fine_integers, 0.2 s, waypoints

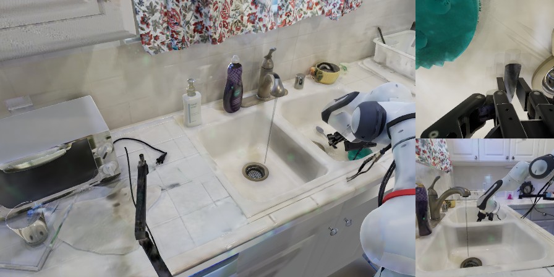R 789 -187 29, 42 9 -90, -21 98 0, 20. Camera -280 407 957, 77 -1 -64, -1 -100 0
78857,-18716,2871,-2901,26856,612,2032

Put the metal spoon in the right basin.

79238,-19570,2369,-2636,26921,622,8
